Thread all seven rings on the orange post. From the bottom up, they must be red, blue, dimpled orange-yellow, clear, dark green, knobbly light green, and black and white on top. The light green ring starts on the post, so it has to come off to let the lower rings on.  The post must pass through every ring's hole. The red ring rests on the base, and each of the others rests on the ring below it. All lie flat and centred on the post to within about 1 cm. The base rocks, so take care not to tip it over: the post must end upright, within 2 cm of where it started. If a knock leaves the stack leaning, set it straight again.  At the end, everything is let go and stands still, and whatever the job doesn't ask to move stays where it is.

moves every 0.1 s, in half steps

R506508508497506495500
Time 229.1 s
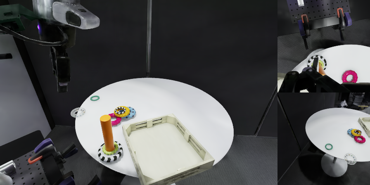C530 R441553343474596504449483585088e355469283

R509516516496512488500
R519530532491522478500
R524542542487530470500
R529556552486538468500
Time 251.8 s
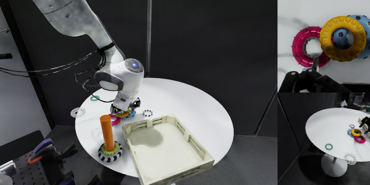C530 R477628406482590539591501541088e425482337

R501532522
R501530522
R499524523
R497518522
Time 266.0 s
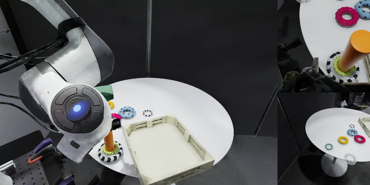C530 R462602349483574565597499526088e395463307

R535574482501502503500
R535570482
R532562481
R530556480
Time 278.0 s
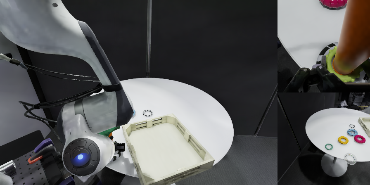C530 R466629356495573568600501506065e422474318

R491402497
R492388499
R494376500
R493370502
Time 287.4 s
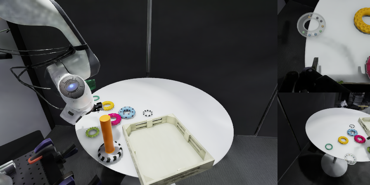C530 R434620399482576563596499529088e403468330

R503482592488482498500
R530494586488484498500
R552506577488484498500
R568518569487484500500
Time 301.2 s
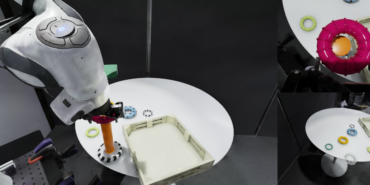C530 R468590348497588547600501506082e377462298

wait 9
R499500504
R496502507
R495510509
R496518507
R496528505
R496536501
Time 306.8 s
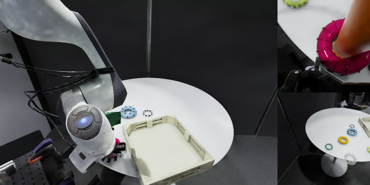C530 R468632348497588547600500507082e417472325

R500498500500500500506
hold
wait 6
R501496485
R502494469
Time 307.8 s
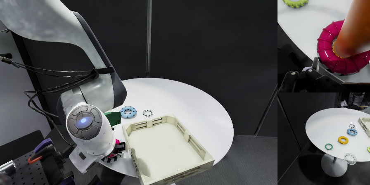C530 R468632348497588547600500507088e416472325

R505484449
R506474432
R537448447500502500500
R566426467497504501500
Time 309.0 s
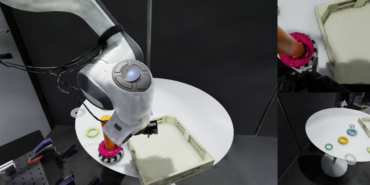C530 R495609350500590544600498504088e411468319

R537500580492502506500
R530506567492502504500
R518518571492502504500
R508528577491504503500
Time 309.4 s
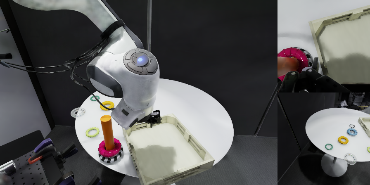C530 R498607361499590543600499504088e412469323

R502532587491504503500
R504530571491504501500
R497536571492504499500
R491542571492506499500
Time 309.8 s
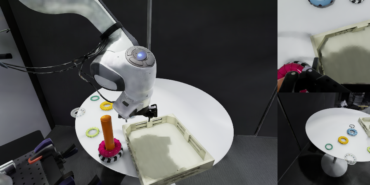C530 R496609371497591541600501505088e413471327

R485546582492508499500
R490540568492508499500
R483544570492508497500
R478548571492508497500
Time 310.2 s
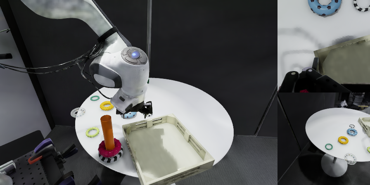C530 R492613380497592539600501504088e413472331

R472552577494508498500
R479546563494506498500
R478548564494506498500
R478550566494508498500
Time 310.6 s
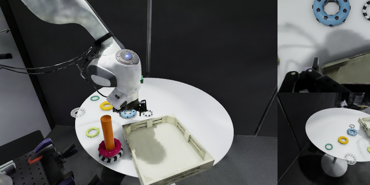C530 R487617390498593537600501504088e413474336

R472552577494508498500
R477546562494508498500
R480550561494506498500
R485548556494508498500
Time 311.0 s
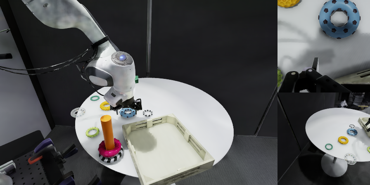C530 R482622399498593536600501503088e413477341

R490548554496508499500
R493544546496508499500
R497544539496506499500
R504542533496506499500
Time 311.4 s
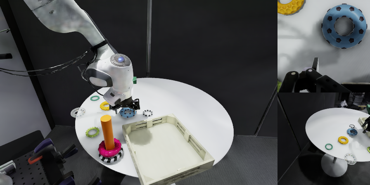C530 R480626405498594535600501502088e414480346

R507540530499506497500
R508538526499506497500
R506536525499506497500
R505534523
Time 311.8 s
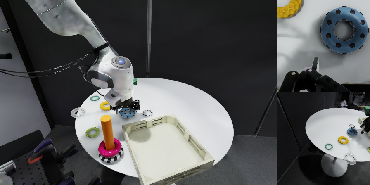C530 R480629408498594535600501501088e415482348

R501530515
R496526507
R497522503
R497518503
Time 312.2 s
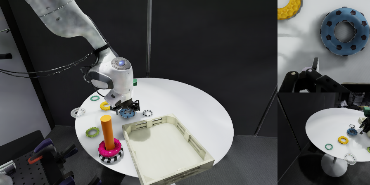C530 R480630409498594535600501500088e416483349

R499518502
R499518502
R499518504
R499518504
R499516504
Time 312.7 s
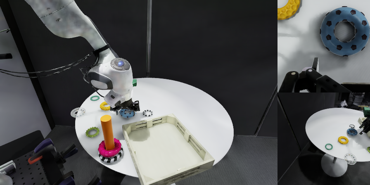C530 R480631408499594535600501499088e416484350

R499512502
R501506503
R503500503
R503498503
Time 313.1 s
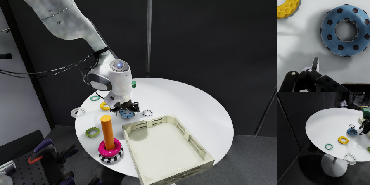C530 R480632409500594534600500499088e416485351

R501496503
hold
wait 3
R503506503
R508514509500498500500
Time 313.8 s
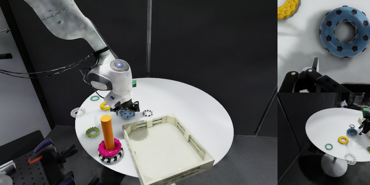C530 R480632409500594534600500500088e416485351

R512520515
R517526518499496502500
R515530520
R513532519
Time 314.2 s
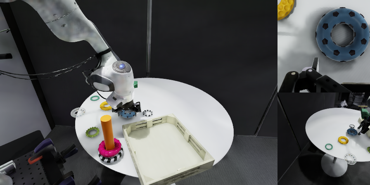C530 R482635411500594534600499500088e418488353

R508532520
R504530520
R501524522
R499518523
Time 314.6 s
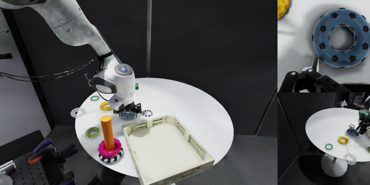C530 R483639413500594534600500501088e419491355

R499512523
R498508525
R496504513
R491504503
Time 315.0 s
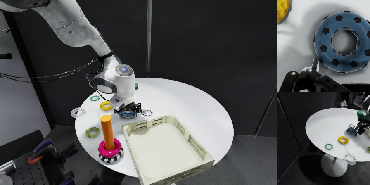C530 R483639416500594534600499502088e420492356

R492502499
R492502497
R492502497
R492502497
R492502497
R492502497
R495502496
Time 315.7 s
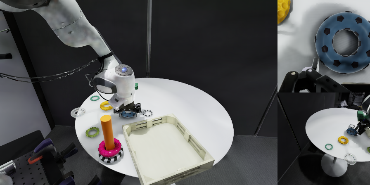C530 R482640416500594534600500502088e420492357

R495502496
R497500497
hold
hold
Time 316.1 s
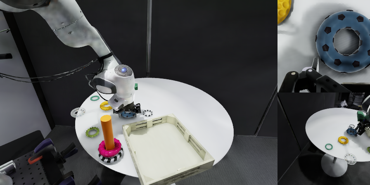C530 R481640416499594534600500502088e420492357

hold
hold
hold
R500498500500502500500
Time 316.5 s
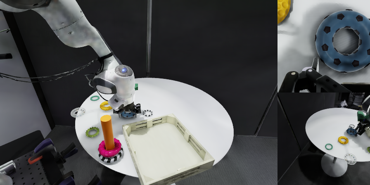C530 R482640415499594534600501501088e420492356

R499498502
R499498504500504500500
R499498504501506498500
R499496504501508498500
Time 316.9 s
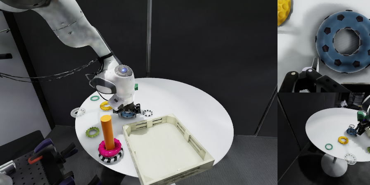C530 R481640416499594534600501500088e420492356

R501496504499508497500
R501498504499508497500
R501498504499508497500
R501498504499508496500
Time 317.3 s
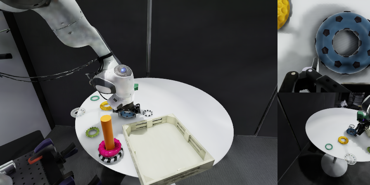C530 R481640416500594534600502496088e420492357

R501498504499508496500
R501498504499506496500
R501498503499504497500
hold
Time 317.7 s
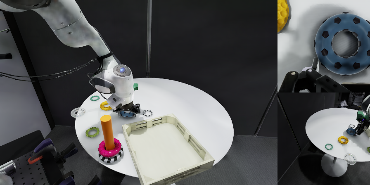C530 R481640417500594535600502494088e420492357

hold
hold
hold
R501500498499502497482
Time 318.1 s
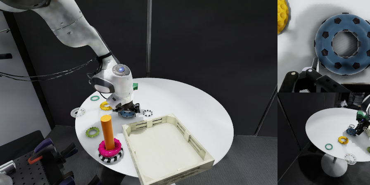C530 R481640417501594535600501493088e419492357

R501500496499500497482
R502500494498500499483
R502502494
R501502496
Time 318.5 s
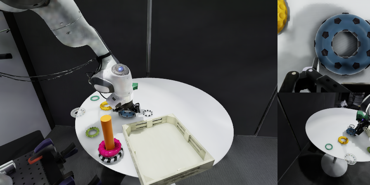C530 R481640417503594534600500492087e418492357

R499502497
hold
hold
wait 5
R497474497
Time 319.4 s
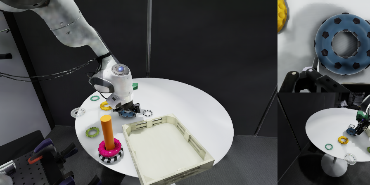C530 R481640417503594534600500492087e418492357

R497444495
R492408468502496501490
R484376446504492501490
R475360418504490501490
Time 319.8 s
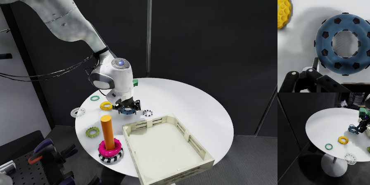C530 R482631412502595532600499495087e414486353

R469354399504488501490
R462354388506486502490
R457358389506486502490
R457360389506486502490
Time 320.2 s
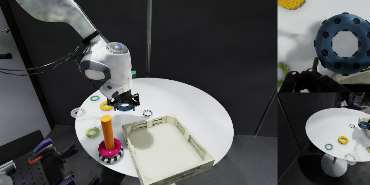C530 R479613396499595531600500502087e406472337

R458360391506486500490
R460360392506486500490
R465360391506486500490
R470378399507488498490
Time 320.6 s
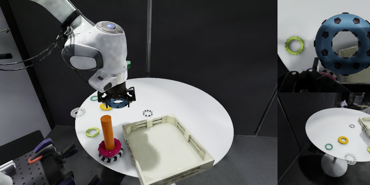C530 R474597379495595530600502510087e396464317

R477396406509490497490
R479414413508490496490
R487436439508494496490
R492452436506492496490
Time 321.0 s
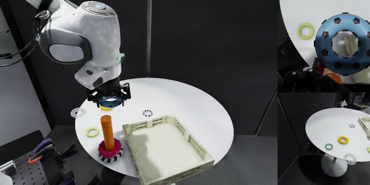C530 R470587366493595532599503514087e386462301

R494462429506492496490
R498470417504490495490
R502472431504492493490
R504476438506492494490
